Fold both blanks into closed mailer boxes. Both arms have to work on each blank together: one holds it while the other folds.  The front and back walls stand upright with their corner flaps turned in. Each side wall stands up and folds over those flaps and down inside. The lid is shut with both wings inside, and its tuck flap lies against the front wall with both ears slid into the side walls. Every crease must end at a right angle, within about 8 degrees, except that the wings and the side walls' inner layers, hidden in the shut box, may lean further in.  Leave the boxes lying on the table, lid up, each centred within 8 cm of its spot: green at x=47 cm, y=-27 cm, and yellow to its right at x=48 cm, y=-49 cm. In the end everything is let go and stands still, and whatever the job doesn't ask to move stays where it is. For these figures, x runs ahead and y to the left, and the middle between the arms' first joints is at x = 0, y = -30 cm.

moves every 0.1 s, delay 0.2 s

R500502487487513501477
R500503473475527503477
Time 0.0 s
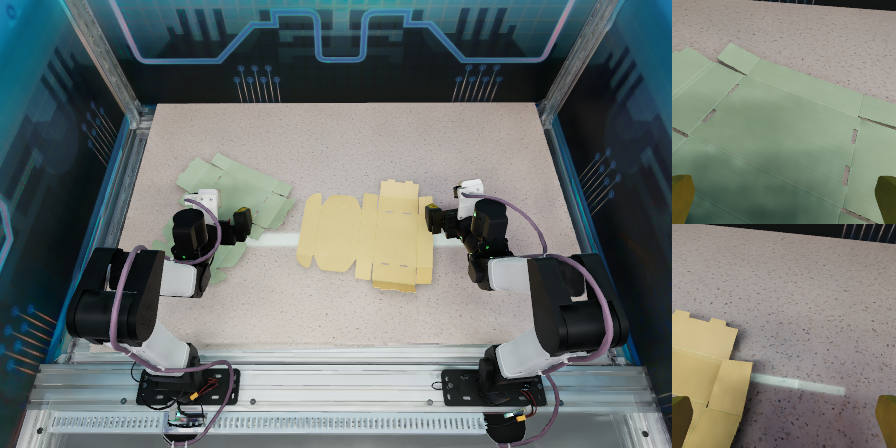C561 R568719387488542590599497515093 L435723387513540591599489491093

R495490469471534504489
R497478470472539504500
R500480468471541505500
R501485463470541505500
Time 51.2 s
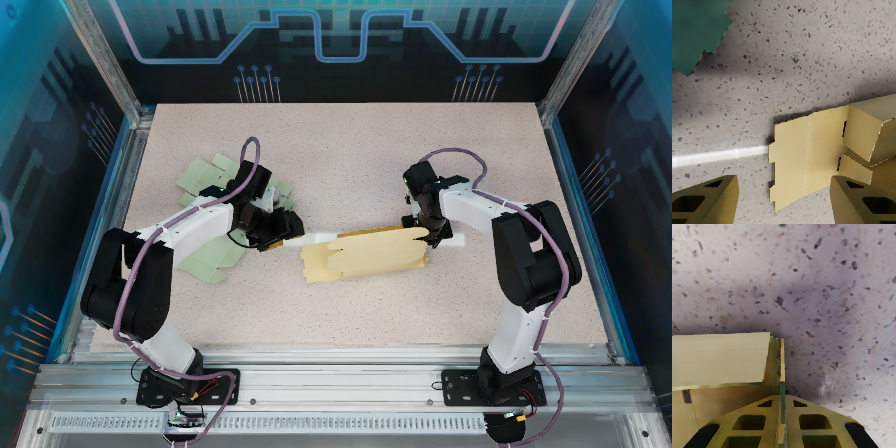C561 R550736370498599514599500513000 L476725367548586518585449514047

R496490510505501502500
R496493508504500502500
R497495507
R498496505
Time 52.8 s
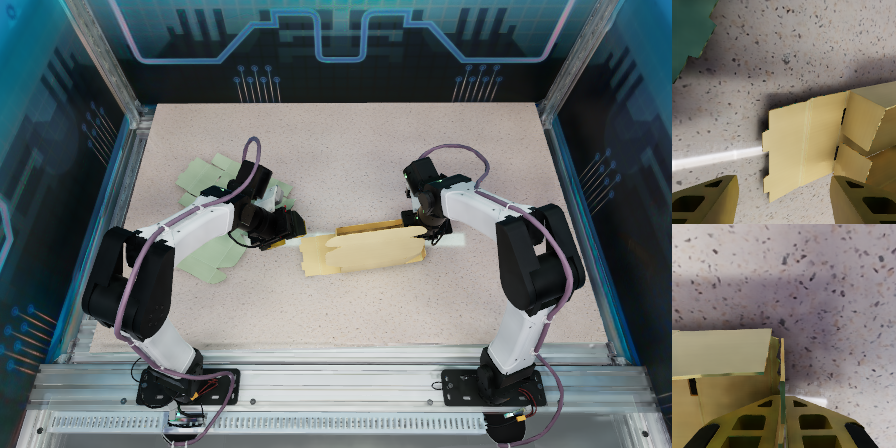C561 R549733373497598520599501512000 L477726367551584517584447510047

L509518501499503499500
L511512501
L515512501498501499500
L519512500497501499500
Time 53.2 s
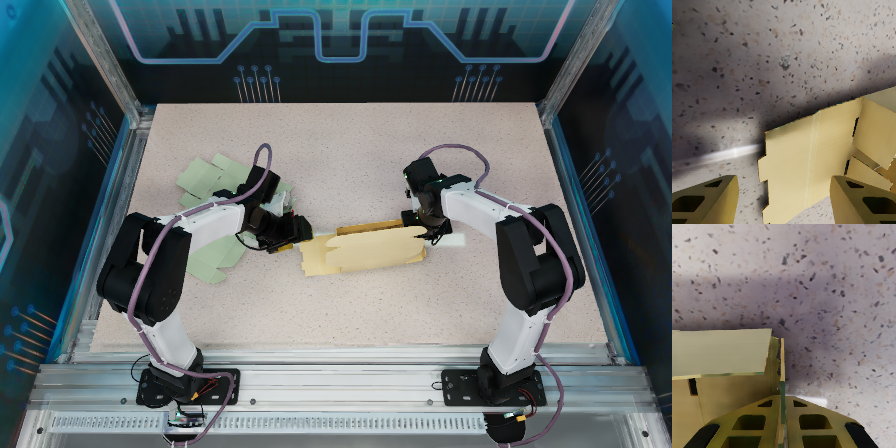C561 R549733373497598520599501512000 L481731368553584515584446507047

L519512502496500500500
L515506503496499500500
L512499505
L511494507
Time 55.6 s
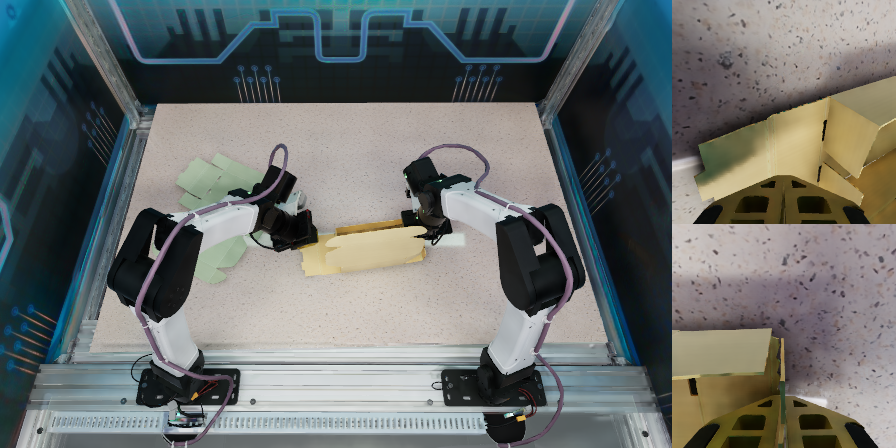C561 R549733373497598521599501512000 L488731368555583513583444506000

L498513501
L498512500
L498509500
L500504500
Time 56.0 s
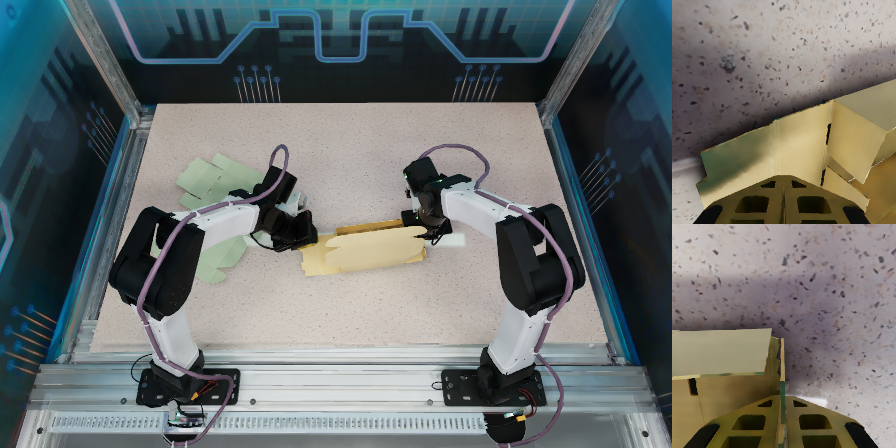C561 R549733373497598521599501512000 L488733368554583512583445506000

hold
hold
hold
R500499501501500500500 L500485498503501498540
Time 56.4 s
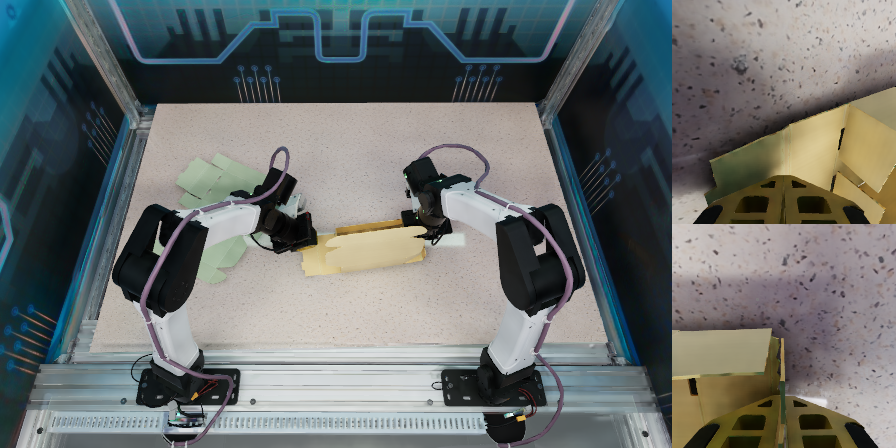C561 R549733373497598521599501512000 L488735368554584511583445507000

R500498502503501501500 L500470495507501495540
R500497501506501501500 L487475495507501495532
R500497500508501501500 L474484496507501496509
R501502495507500501500 L480500503505500497500
R503508491505500500500 L492512505504501498500
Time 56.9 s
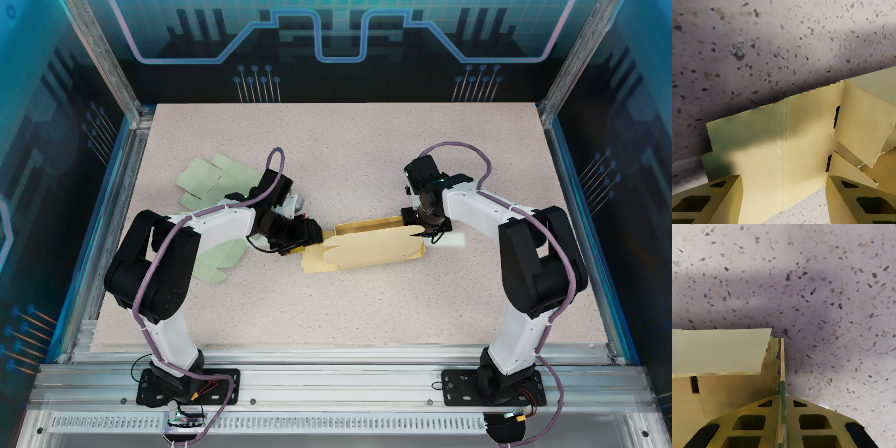C561 R548731375495597526599502513000 L486732367555582513582444505045

R503510491504500499500 L503506503503502498500
R503510490503501498500 L506503501502502498500
R503509492 L504499499
R503509492 L504498498
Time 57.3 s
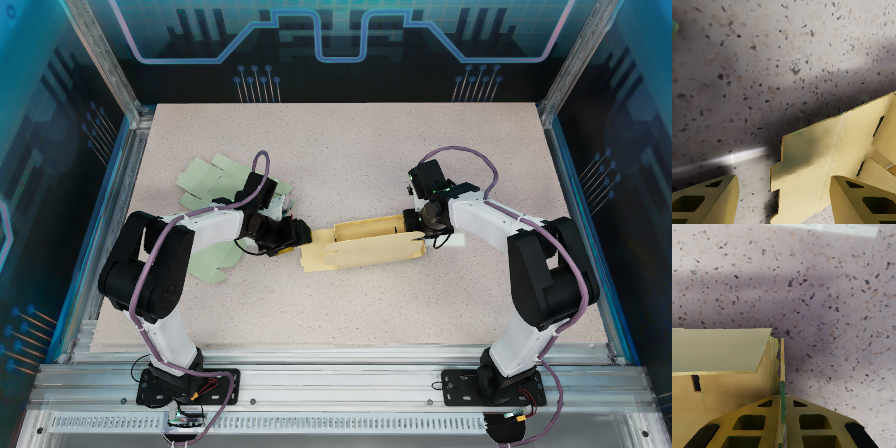C561 R548730374492594533599504513000 L480735369556581516582443505047

R504510493499501497500 L510498499
R505511492498501497500 L516498500
R505511492498501497500 L521498501
R505511492498501497500 L524497502
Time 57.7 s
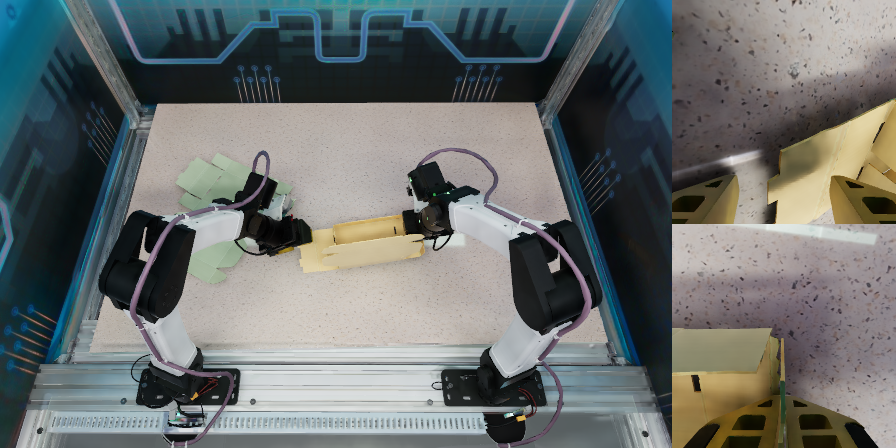C561 R548729374492593535599503514000 L481735369556581517582443504047

R504509493498501498500 L518498502
R503506495 L511498502
R501503498 L506496502
R501502499 L506493502
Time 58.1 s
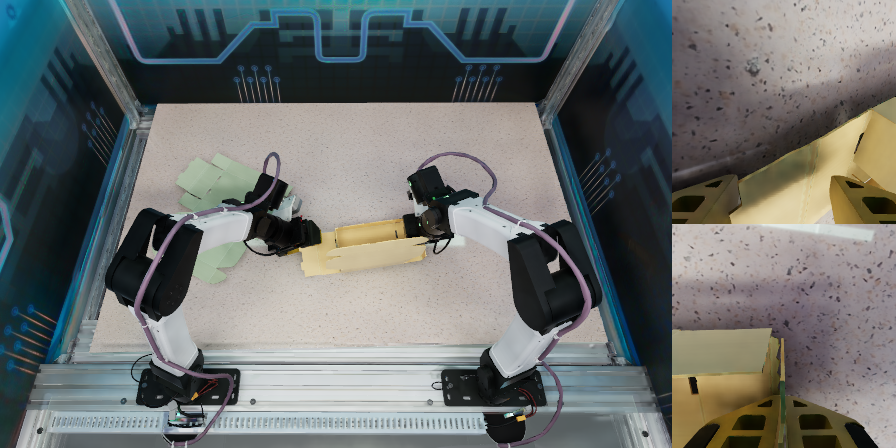C561 R549731373494594534599501514000 L486735368558580516581441502047

L508489501
L509485501
L510482502
L511479504
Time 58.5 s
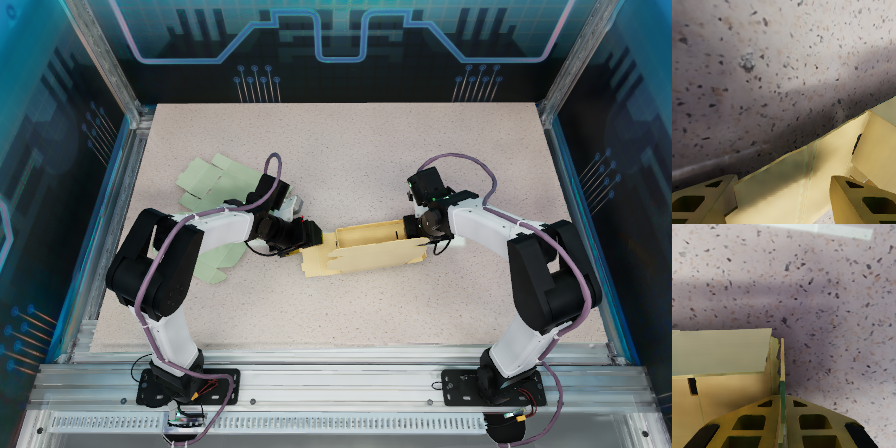C561 R549732372494594533599501513000 L487735368558580515581441503047

L511478504
L511479504
L509485505501497501500
L508489505501497501500
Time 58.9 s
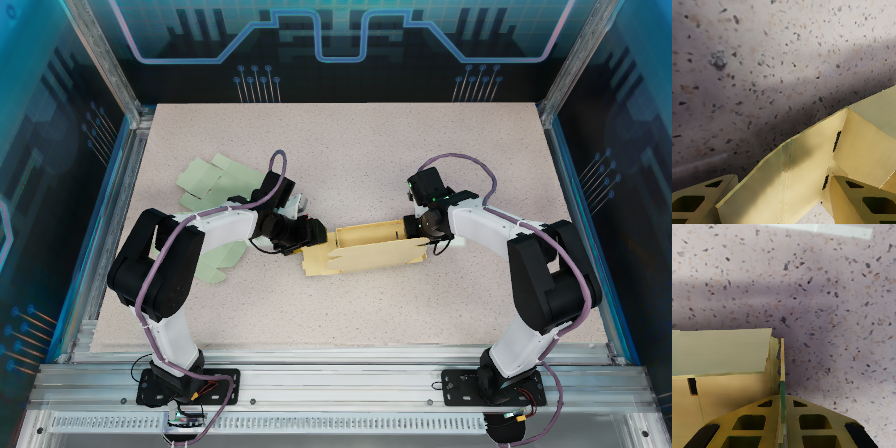C561 R549732372494594533599501513000 L490733368558580514581441503047

L506491505501498501500
L506491505
L502493505502498501484
L499495505502498501484
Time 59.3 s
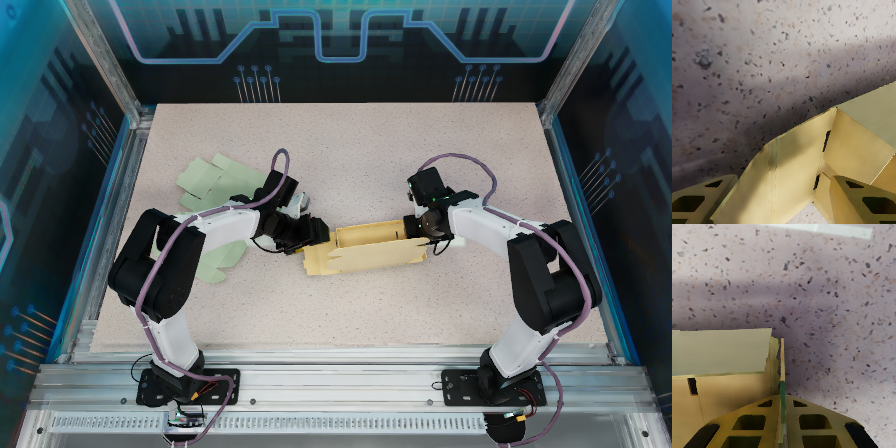C561 R549732372494594533599501513000 L491732368558580514581441503047

L496498505502498501476
L493500504502498501484
L492503503502499501476
L489505502501499501483
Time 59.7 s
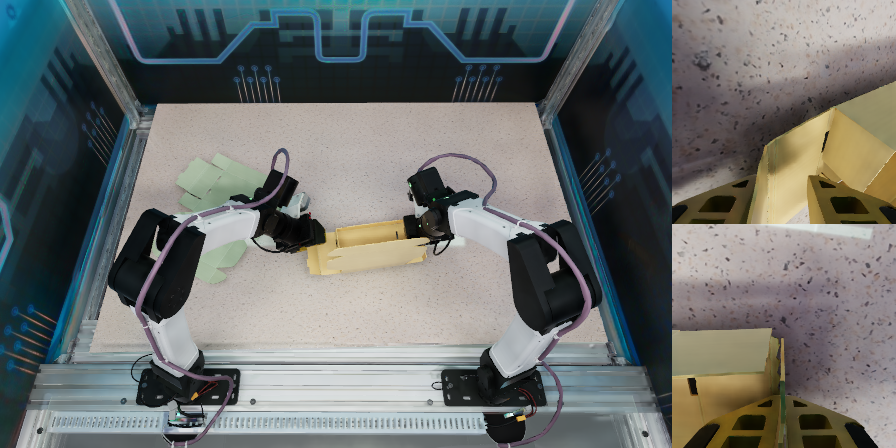C561 R549732372494594533599501513000 L491732368558580514581441503020

L492502502
L495500502
L496500501
R501501498 L496500500
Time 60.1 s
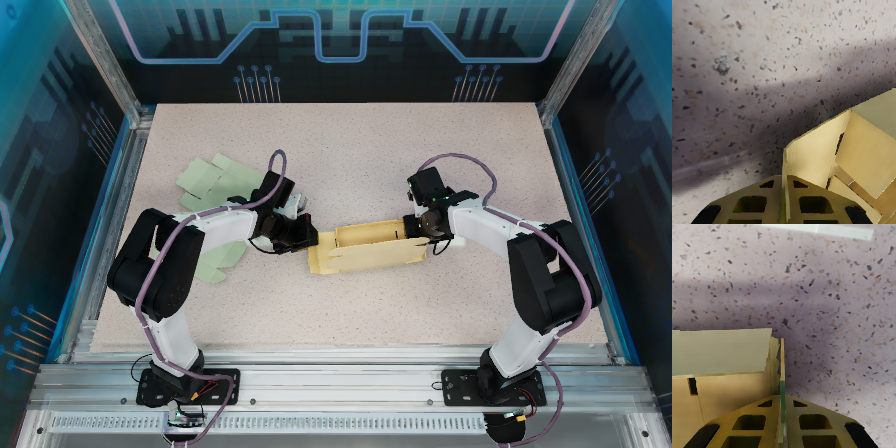C561 R549732373494594534599502513000 L489733368558580515581441502001

R501501498 L496500500
R501501498 L496500500
L497500500
R501501499 L497500500
R501501499 L497499500
R502501499 L498499500
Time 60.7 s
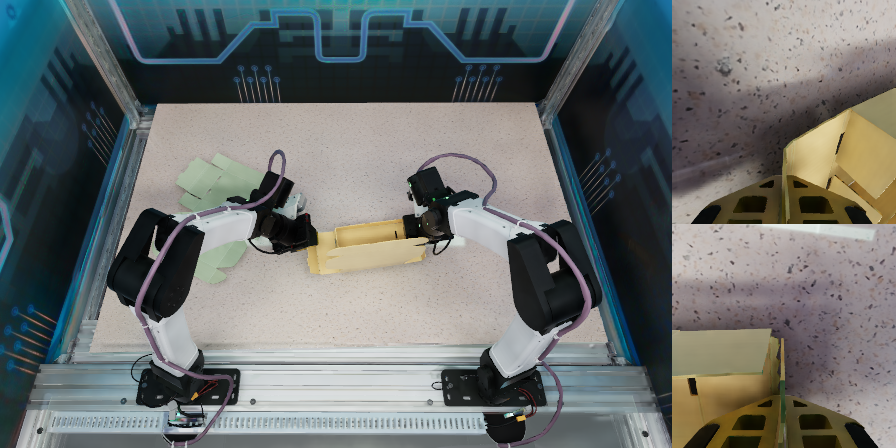C561 R549732373493594534599502513000 L489734368558580515581441502001

R502501499 L498499500
R502501499 L498499500
R502501499 L498499500
R502501499 L498499500
L498499500
hold
R502501499
R502501499
R502501498499500498500 L499501499498499506499
R501502498497500498500 L499503497496500511499
R502504499495500498500 L499503498494500512499
R502504501494500498500 L500504499492500512499
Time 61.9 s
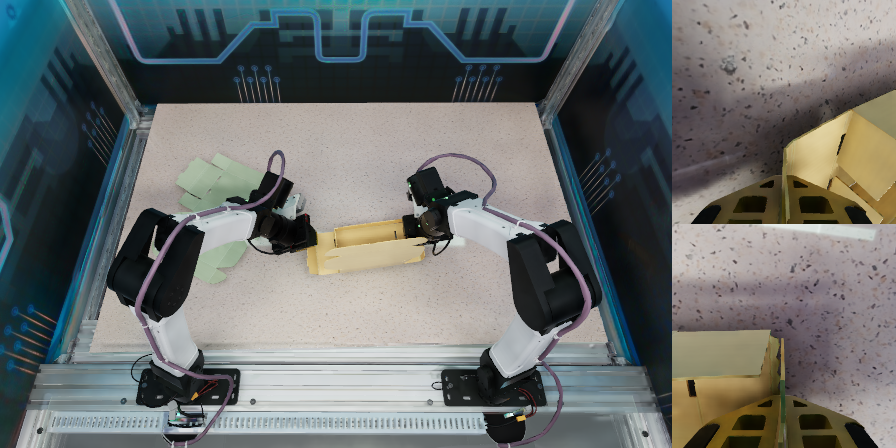C561 R548732372493594533599503513000 L488734368556581515582443503001

R502504503492499498500 L499509499489499513499
R502504503490499498500 L498512499486499516499
R502505502488499498500 L498511499484499520499
R501506502487499498500 L498509497483499522499
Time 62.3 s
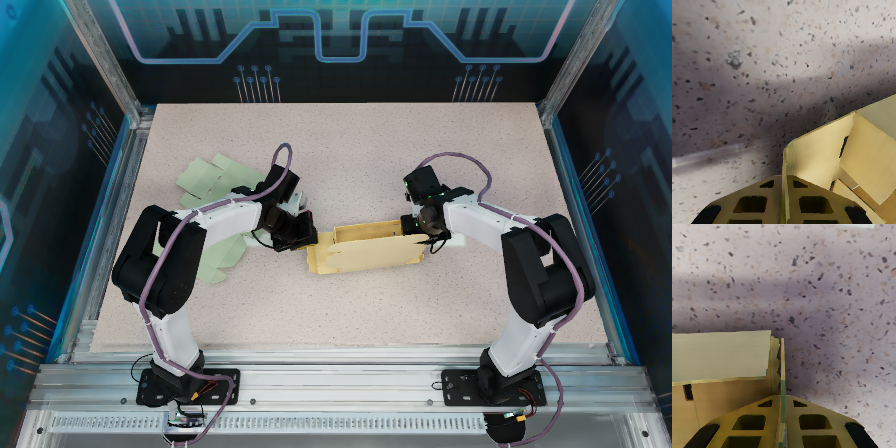C561 R548734373496596527599501512000 L488733369549587508587451508001

R500505501488498499500 L498509495483500524499
R499505499488498500500 L498508494483500524499
R499504499490498501500 L499508494486501522499
R497503499492498502500 L499507493488501519499
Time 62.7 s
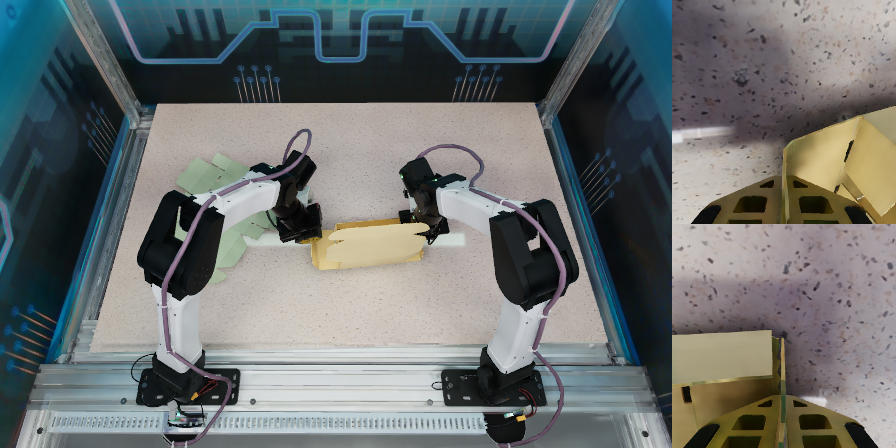C561 R549736375500598518599498510000 L489733371532595497594468514001

R496502499494497503500 L499503492491501515499
R496501499496497503500 L501499492493501512499
R495501499496497503500 L504497492494501510499
R495500499497497503500 L506496493494500510499
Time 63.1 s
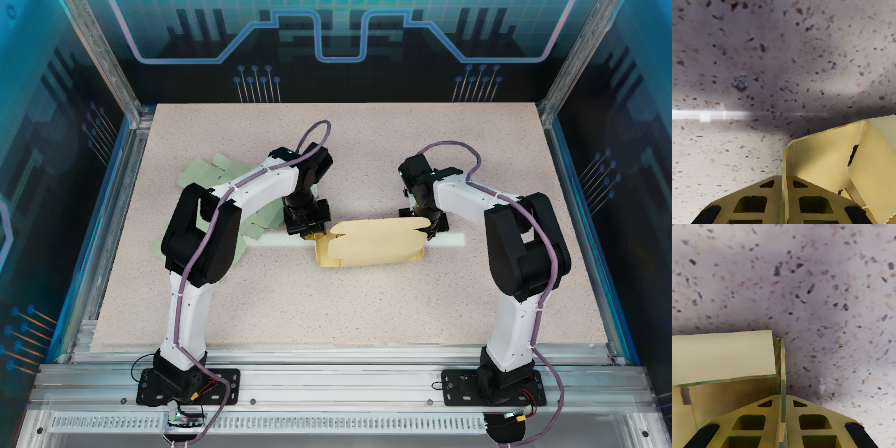C561 R549736375501599514599498510000 L490732372521597491597480515001

R495500499497497503500 L509497494495500509499
R495500499497497504500 L512498495495501509499
R495500500498497504500 L514500496496501508499
R495500500498498503500 L516501497496501508499
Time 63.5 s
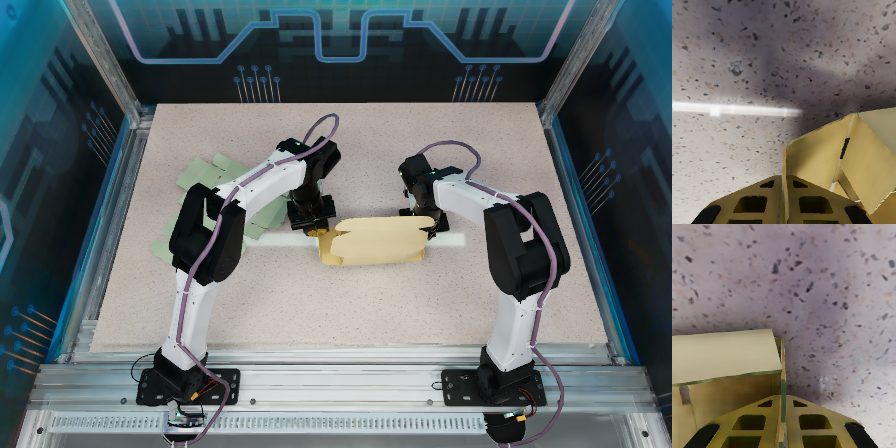C561 R550737375501599512599497511000 L491728372516598489598486516001

R495500499499498502500 L516503496497501507499
R495500499 L516504497497502507499
R497500498 L514506497498502506499
R498500498 L513508498498503506499
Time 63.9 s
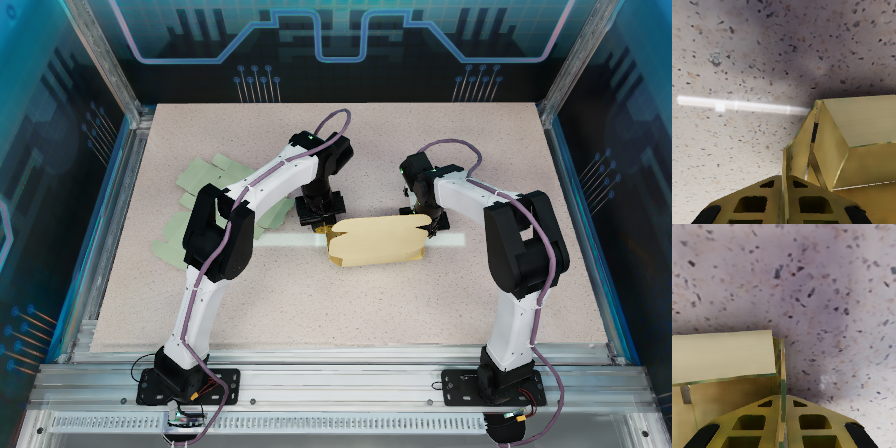C561 R549736375500599511599499512000 L495726372512599488598490517001

R498500499 L511509498498503505499
R498500499 L510509498498503504499
R498500499 L508510498498503504499
R498500499 L507510498499503503499
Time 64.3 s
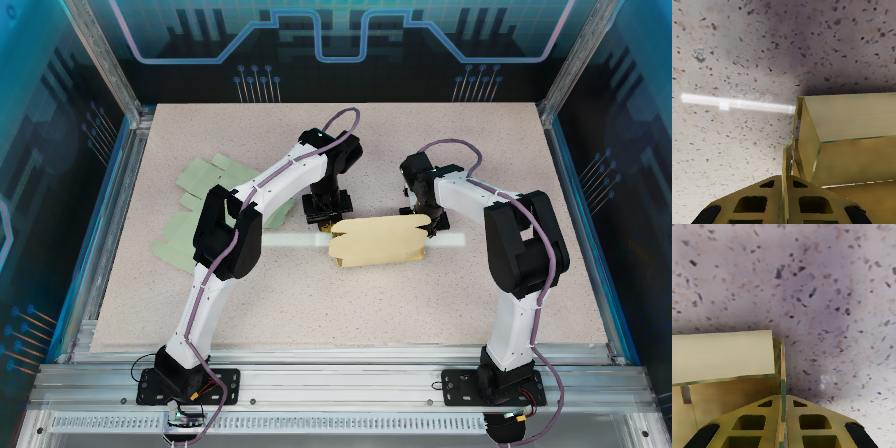C561 R549736375500599511599499512000 L498725372510599487598493517001

R498500499 L506510498499503503499
R498500499 L506510498499503503499
R498500499 L506510498499503503499
R498500499 L506510498499503503499
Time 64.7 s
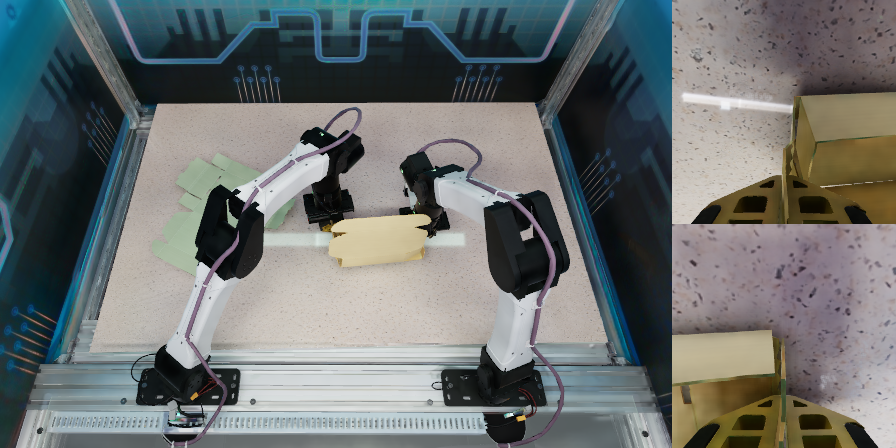C561 R549736375499599511599499512000 L498725372509599487598493517001

L505509498499502502499
L503505498
L503501498
L503499498
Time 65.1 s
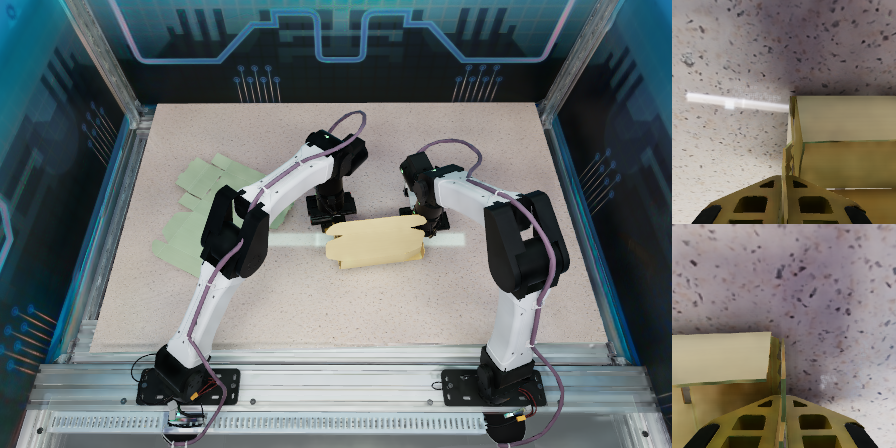C561 R549736375499599511599499512000 L499728372506599486599496517001

L502499499
hold
hold
hold
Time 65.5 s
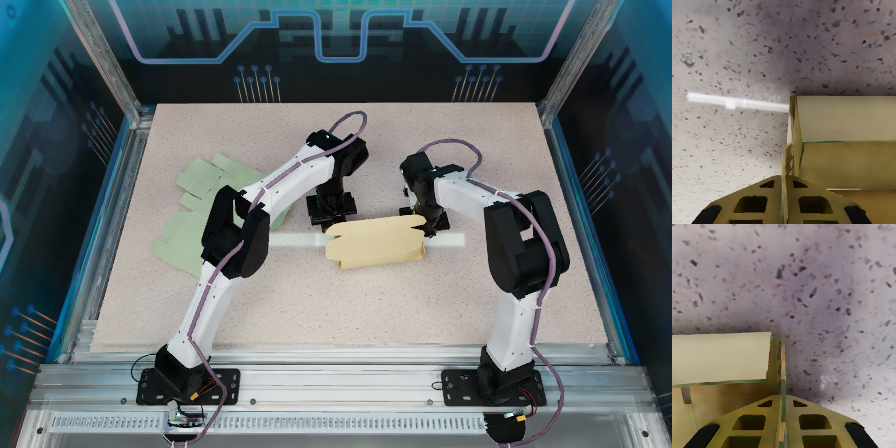C561 R549736375499599511599499512000 L499728372506599486599496517001

hold
L501502500
L502503500
L502504500
L503505500
L503504500
L503504500
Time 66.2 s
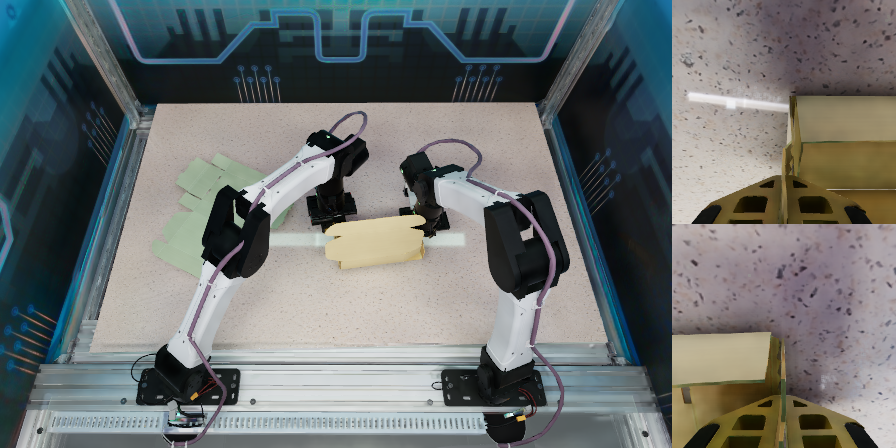C561 R549736375499599511599499512000 L499728372506599486599496516001

L503504500
L503504500
L502504500
L502504500
L502503500
L502503501
L502504500
L502503501
L501503500
L500503500
L500503500
L500503500
L500503500
L499503500
L499503499
L499503499
L499503499500500501540
L499503499500500501540
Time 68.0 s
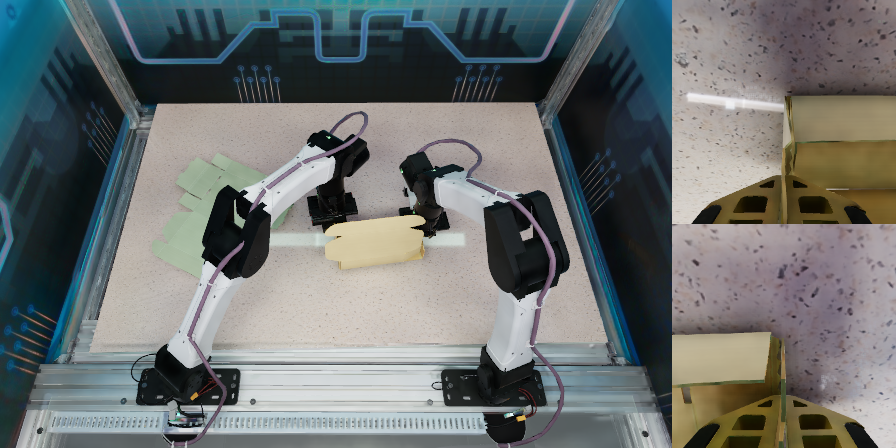C561 R549736375499599511599499512000 L499728372506599486599496516001

L499501499499500501525
R509500503501502498500 L499493498
R513500504501503497500 L500488498
R512500504501503497500 L499488499
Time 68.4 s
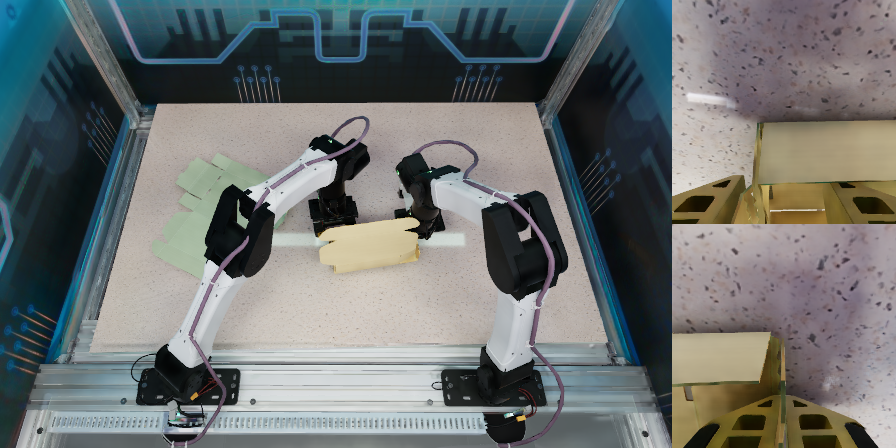C561 R546736374495599510599503514000 L500732373506599485599497516040

R511500504501502497500 L499488499
R511500504501502497500 L499488500
R509500503501502497500 L499490500
R508500503501502497500 L501493501504501502500
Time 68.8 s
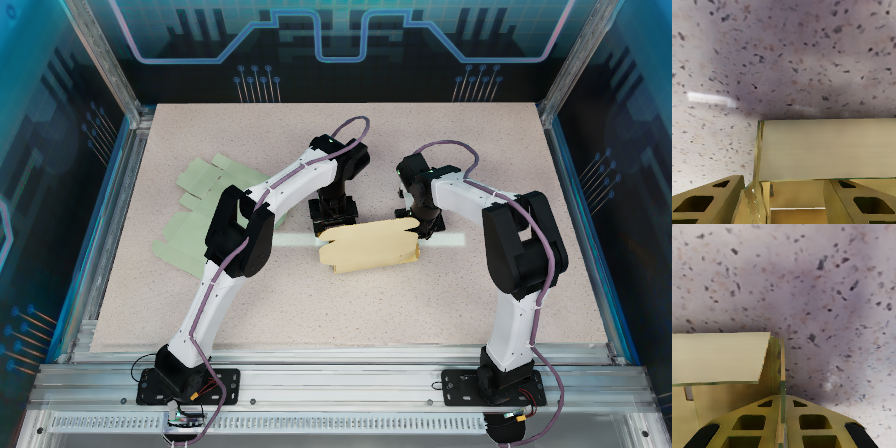C561 R546736374495599510599504514000 L500731373506599485599497516040

R505500502501501497500 L503496502507502504500
R503500501 L503504503509502504500
R502500501 L502510505510501502500
L498510509508500501500
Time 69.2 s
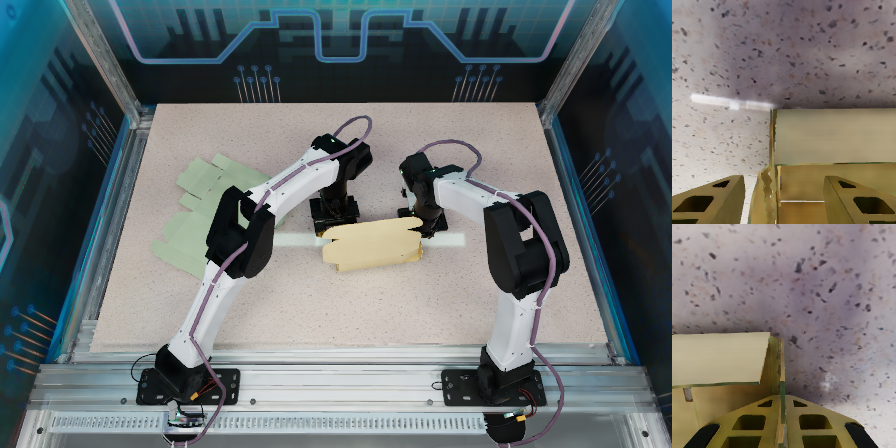C561 R548737375496599510599502513000 L500730372503599487599499515040

L497503514506499500500
L500496519507499498500
R498500500 L500495520506499498500
R498500500 L500497517505499499500
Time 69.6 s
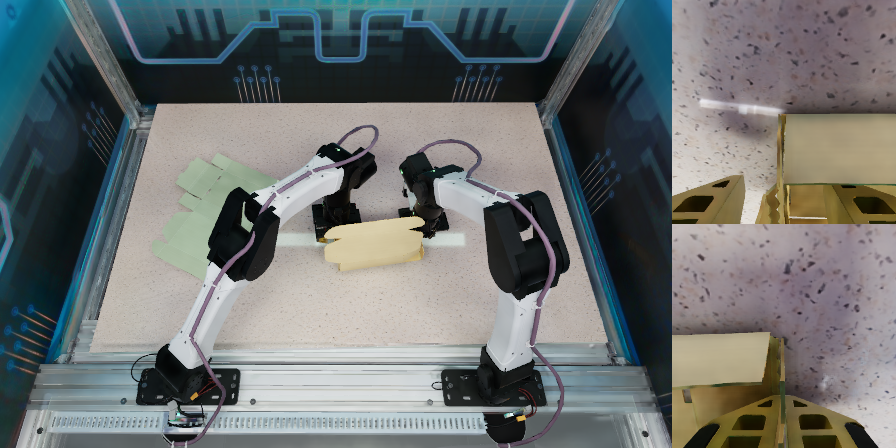C561 R549737375498599511599500512000 L500734371500599489599501513040

R498500500 L498500515504499499500
R498500500 L495504511
R498500500 L494507508
R498500500 L494507508
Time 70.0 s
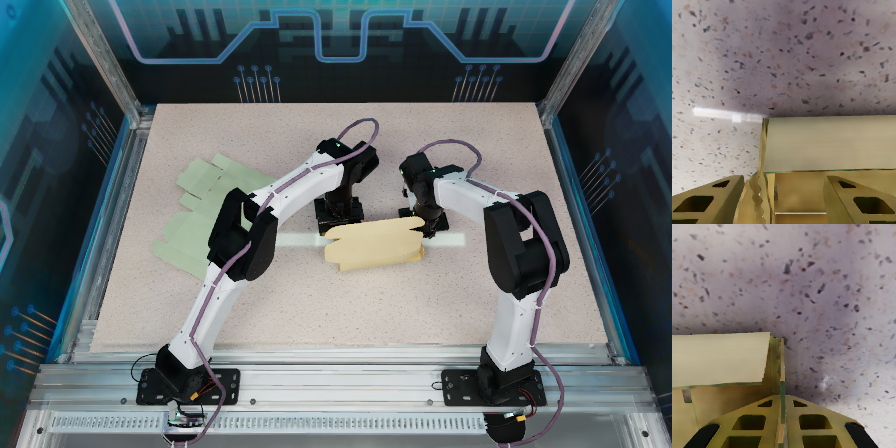C561 R549737375498599511599500512000 L502731374503600493599498513040

R498500500 L495507508
L496507507
L497506505
L500506503
L501506501
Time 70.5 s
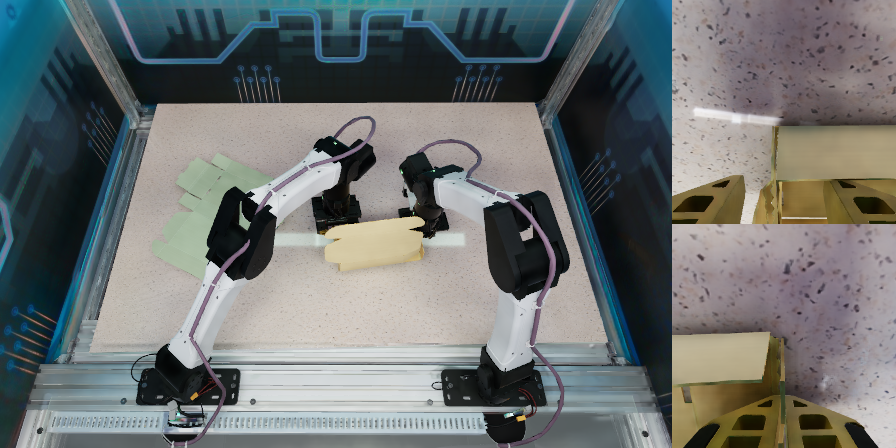C561 R549737375498599511599500512000 L500731375502600493599499514040

L501506500
L500505499
L499504499
L499502498
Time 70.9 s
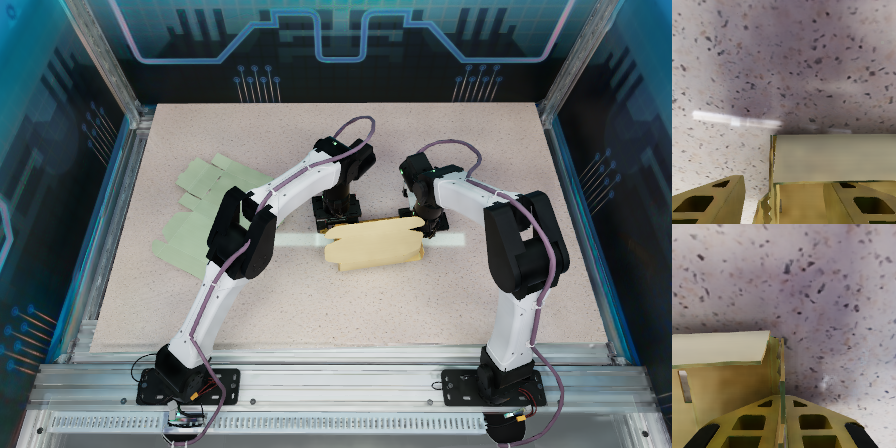C561 R549737375498599511599500512000 L501732376502600494599499515040

L499501498
L499501498
hold
hold
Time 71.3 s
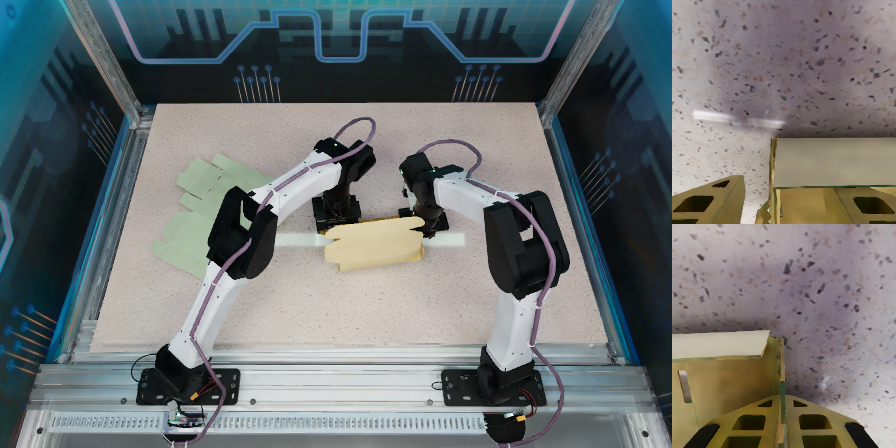C561 R549737375498599511599500512000 L500733376502600494599499514040

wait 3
L504497494500500499500
L507494489501499498500
L510480489504499487500
L515462493508499475500
L519448500511499466500
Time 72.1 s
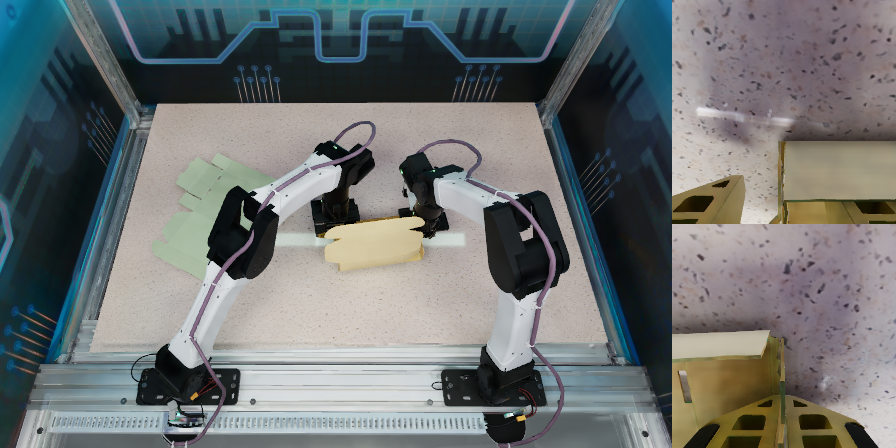C561 R549737375498599511599500512000 L498737373500600491599502514040

L526442508513499459500
L522450513512499459500
L518460511510500462500
L523467509508501470500
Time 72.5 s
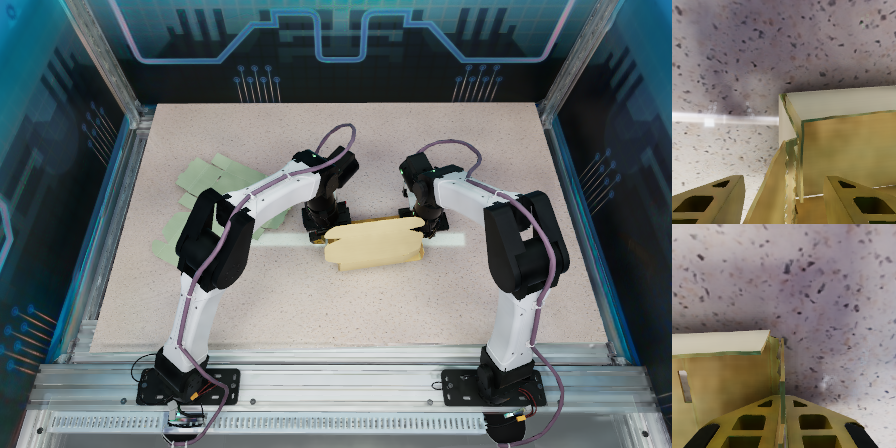C561 R549737375498599511599500512000 L499729370526597497595475516041

L529469509507502476500
L533469510508502482500
L530472507506502486500
L527476505505501489500
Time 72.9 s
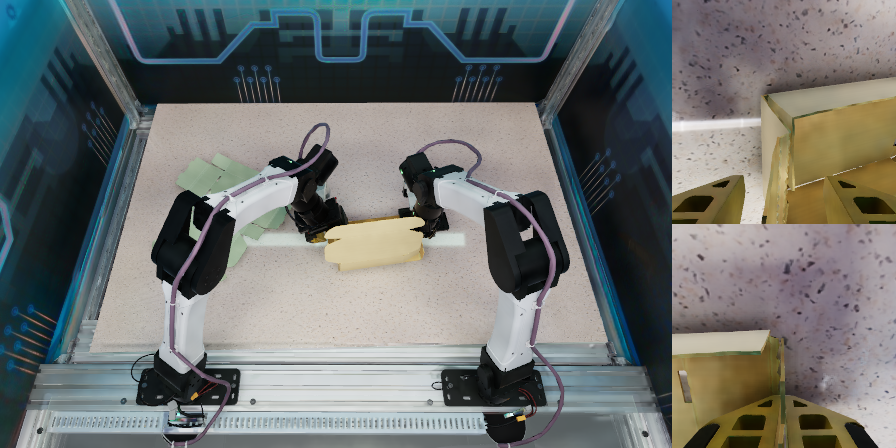C561 R549737375498599511599500512000 L501728371541591500590459517041

L528480504504501490500
L527484505503501493500
L526489506502500496500
L524493507502500498500
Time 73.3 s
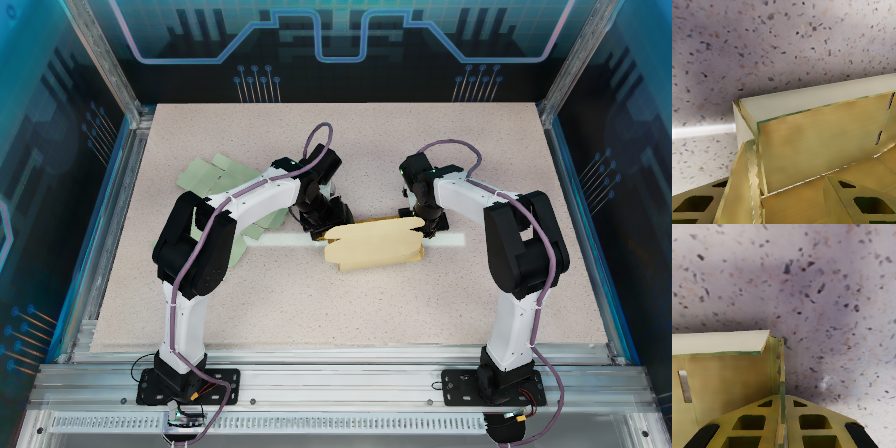C561 R549737375498599511599500512000 L504727371543590501589457515041

L521496505501500500500
L519495504
L520493504502500497500
L519489503502501496500
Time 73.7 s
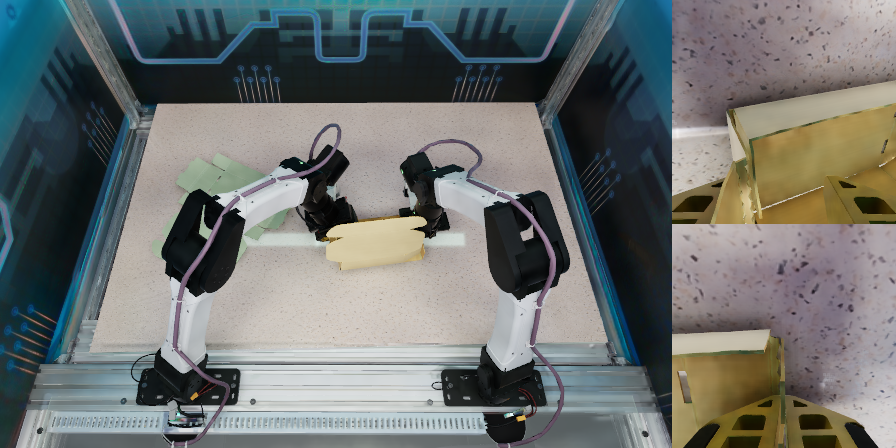C561 R549737375499599511599500512000 L505731372539592500591462516041

L519488503502501495500
L514482501502501496500
L508476500501501498500
L500476499500501504506
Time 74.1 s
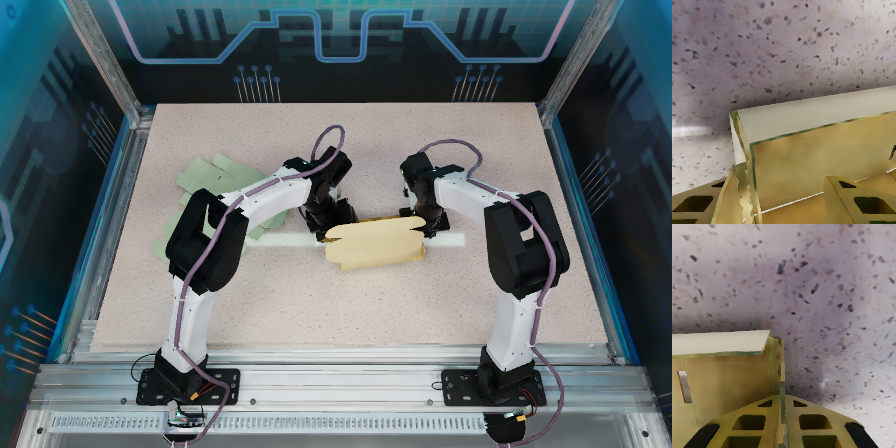C561 R549737375499599511599500512000 L505731372537593500592463516041

L492477499500501510507
L485488498499501516506
L480500495498501521500
L486504494498501516500
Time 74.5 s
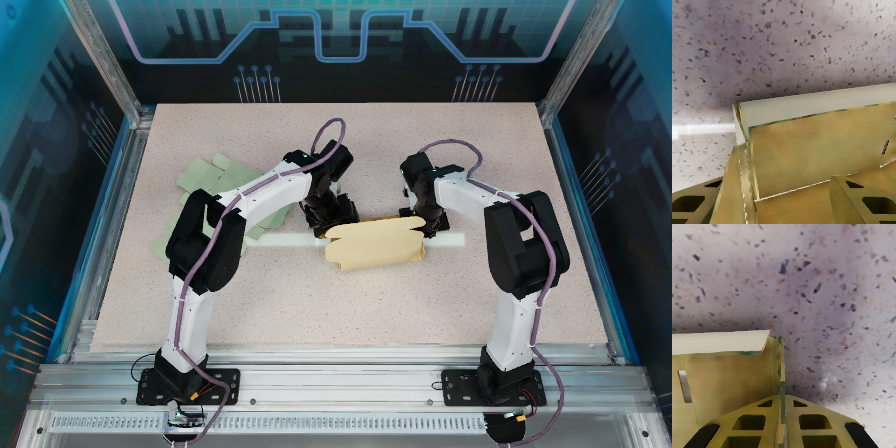C561 R549737375498599511599500512000 L503726373531595501594469516048

L494501494498501509500
L500493497500501503500
L504490500
L505490501
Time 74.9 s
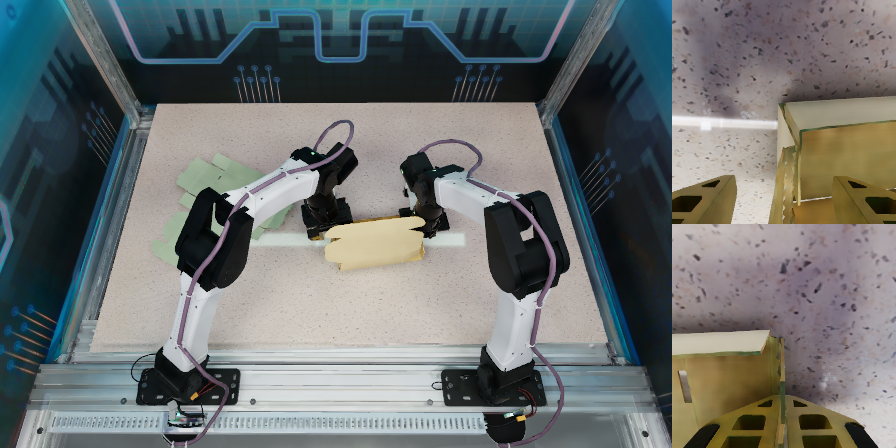C561 R549737375498599511599500512000 L499730371518598497597483517049

L506490501
L506490501
L506490501
L506491500
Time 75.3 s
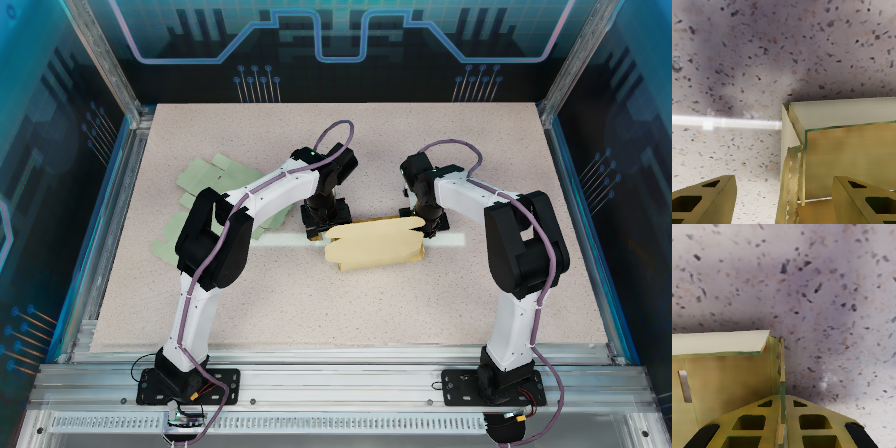C561 R549737375498599511599500512000 L498729371518598497597483517049

L504495499
L501498499
hold
hold
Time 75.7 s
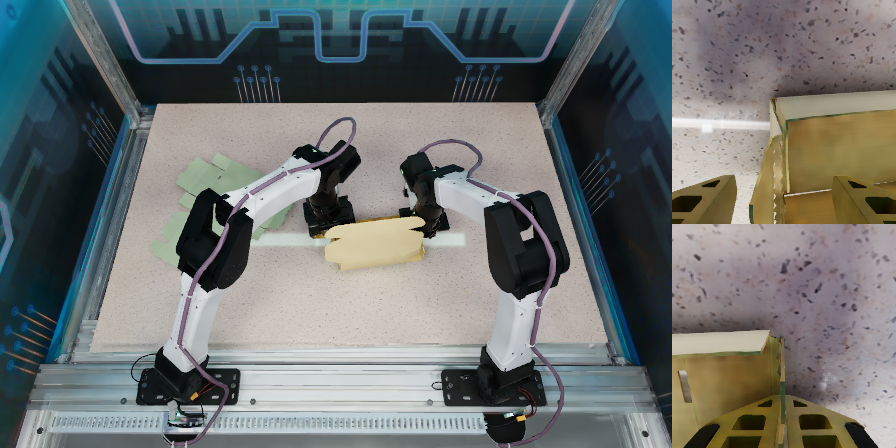C561 R549737375498599511599500512000 L500727371518598498597482515049

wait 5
L503493501501500495500
L506488501502500490500
L506483500502500487500
L507479497503500484500
L505478498503500486500
L504480500503500489500
